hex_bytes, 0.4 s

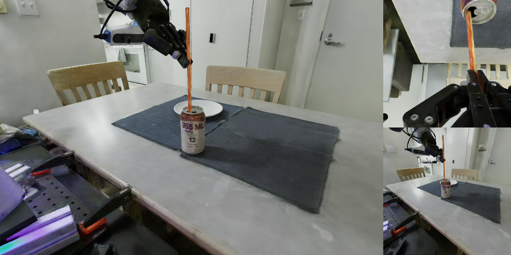R -15 64 478, 57 69 -44, 60 2 80, 7. Camera 306, 0 44 90, 100 1 0

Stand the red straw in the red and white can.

94E80694A7F680280AFFF
